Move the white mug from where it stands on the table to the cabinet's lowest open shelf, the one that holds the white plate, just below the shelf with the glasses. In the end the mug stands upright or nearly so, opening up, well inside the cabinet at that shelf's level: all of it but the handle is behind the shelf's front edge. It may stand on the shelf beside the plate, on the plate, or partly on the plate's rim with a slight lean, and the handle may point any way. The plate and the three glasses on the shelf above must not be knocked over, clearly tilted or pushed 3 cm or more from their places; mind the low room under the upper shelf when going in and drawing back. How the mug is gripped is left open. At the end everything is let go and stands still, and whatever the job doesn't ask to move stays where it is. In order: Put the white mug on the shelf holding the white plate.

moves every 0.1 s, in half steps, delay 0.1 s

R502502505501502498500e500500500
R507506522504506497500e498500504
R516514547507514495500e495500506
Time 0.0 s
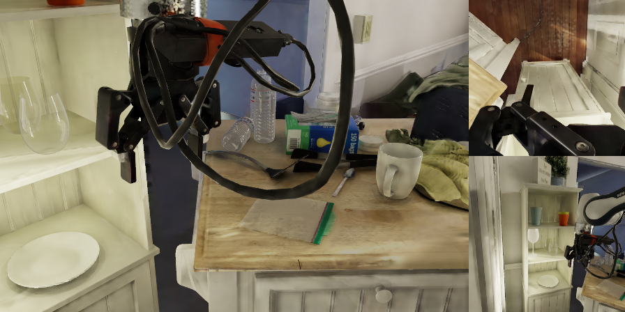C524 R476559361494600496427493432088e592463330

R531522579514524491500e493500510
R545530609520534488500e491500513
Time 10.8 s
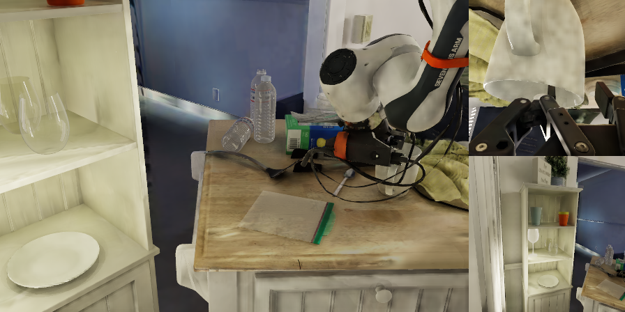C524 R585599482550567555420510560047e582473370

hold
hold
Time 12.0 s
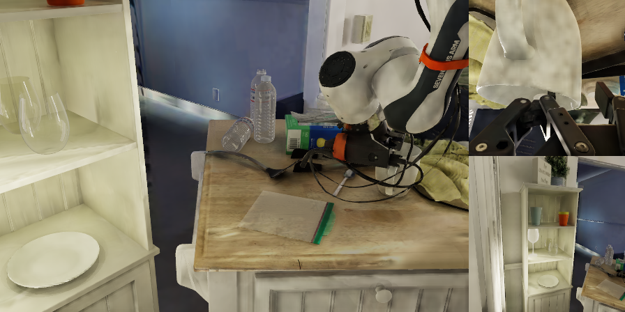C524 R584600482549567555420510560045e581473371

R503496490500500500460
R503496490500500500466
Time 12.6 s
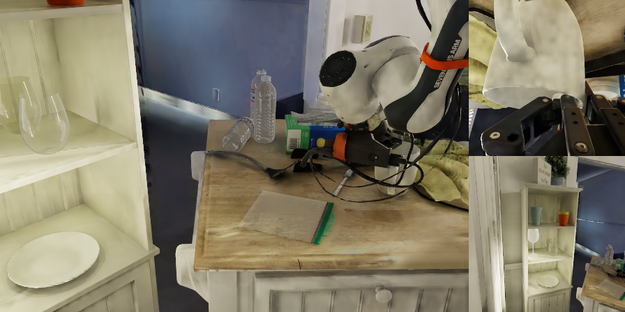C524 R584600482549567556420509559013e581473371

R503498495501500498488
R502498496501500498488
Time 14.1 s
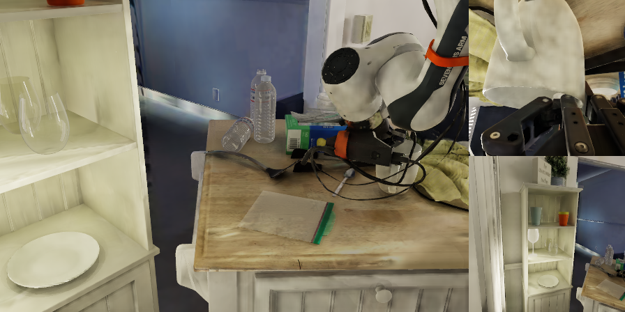C524 R584598481548567557420508559013e582472368

R504486502
R504486502
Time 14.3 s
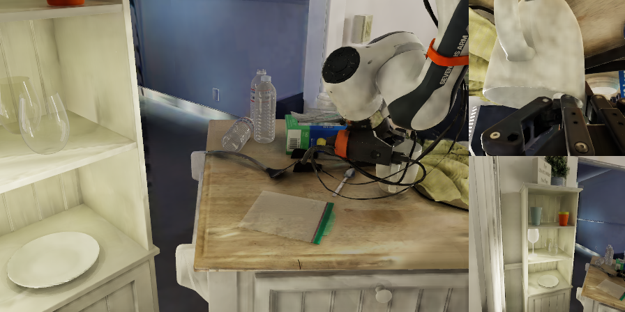C524 R584598481548567557420508559013e583472368

R503486504
R501488503
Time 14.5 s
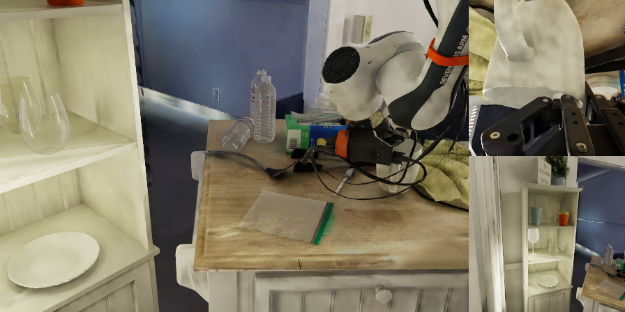C524 R585597481549566556420509559013e583472368

R499490502
R498494504
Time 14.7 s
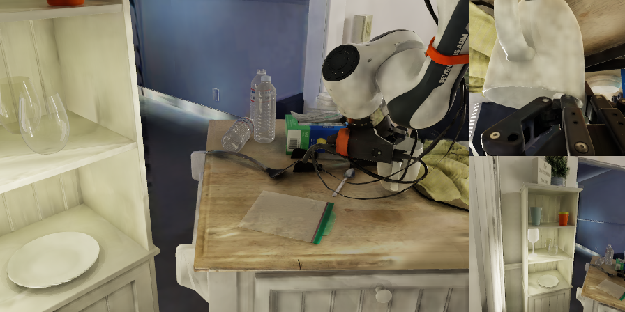C524 R585597481549566556420509560013e583471368

hold
hold
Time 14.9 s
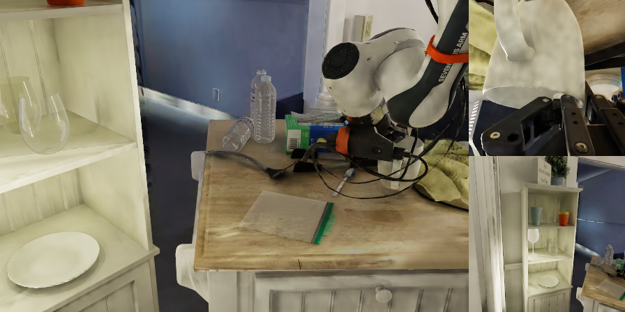C524 R585596481550566556420510559013e583471367

hold
hold
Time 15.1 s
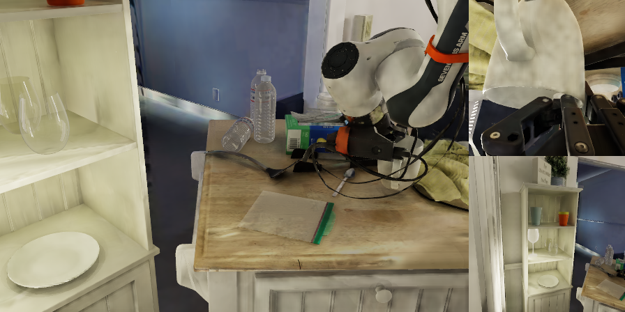C524 R585596481550566556420510559013e583471367

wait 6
R496488500
R491474495
R474448484500492500490
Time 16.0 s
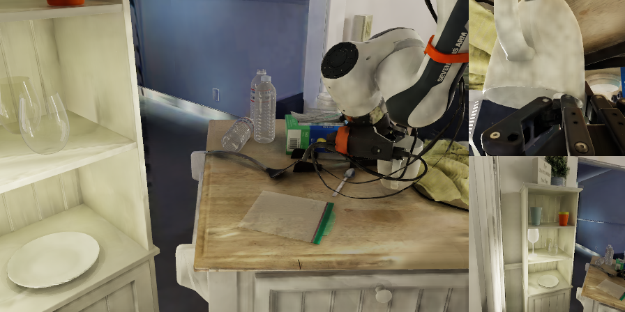C524 R585596481550566556420510560013e583471367

R458428472502484501490
R443426454502478501490
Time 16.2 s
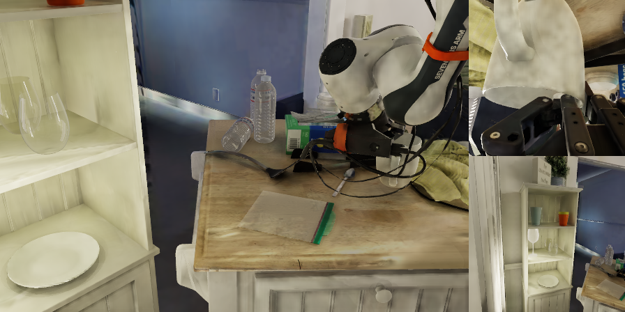C524 R583593481549566557419510558013e583470365

R434434436501476503490
R431446424502474501490
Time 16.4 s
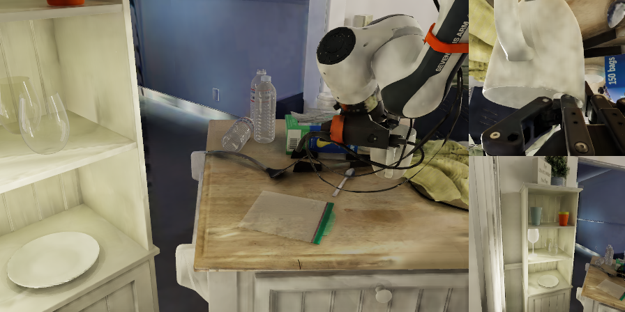C524 R578588480546566560416509554013e585468361

R452462437500482500490
R452474437500480500490
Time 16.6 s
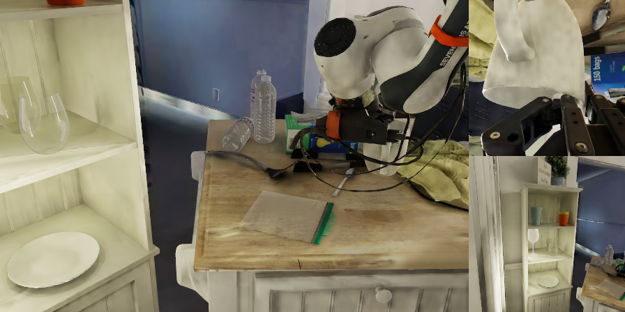C524 R571584475541567563413508548013e587466356

R446482438501478498490
R436486433503474499490
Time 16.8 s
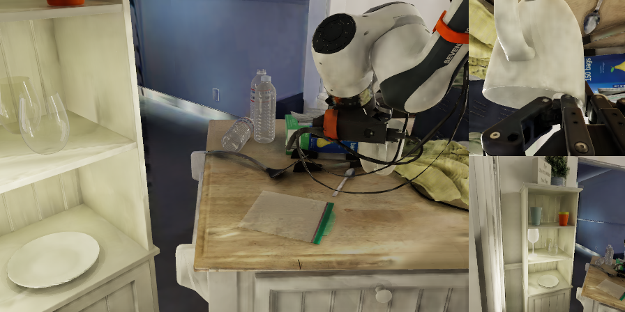C524 R568583472539567564411508545013e588466353

R447488445503478499490
R444488444504478502490
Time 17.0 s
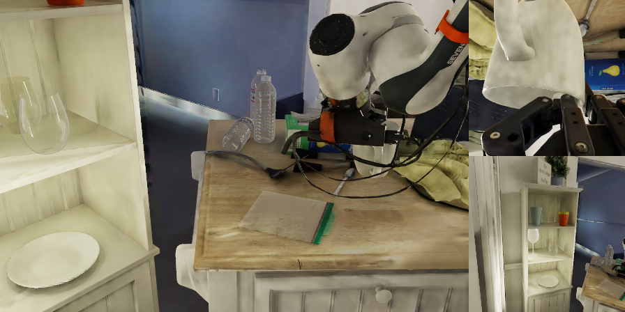C524 R562583467535567566408509539013e589465350

R439488444504478502490
R429490436505474503490
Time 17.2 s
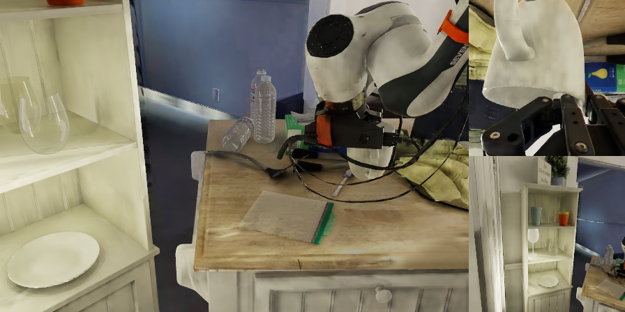C524 R559582465533566567407510536013e590464349

R442492447505478503490
R441494444504478505490
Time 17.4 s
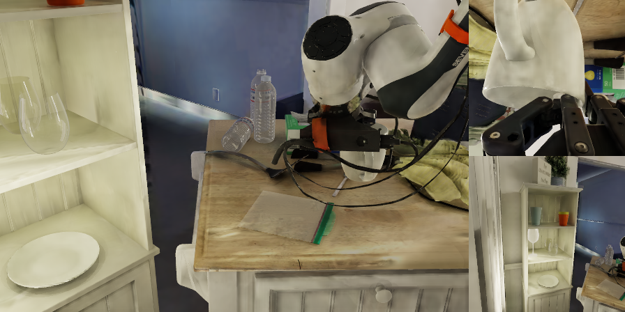C524 R554582461529566569405510530013e590464347

R437494443504478505490
R427494437503474506490
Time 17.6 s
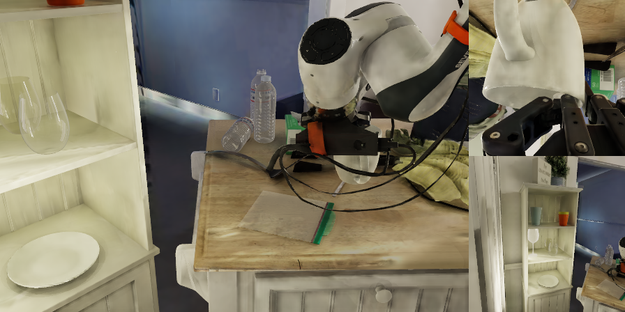C524 R550582458526566571404511526012e591464345

R437494447503478506490
R436496444503478508490
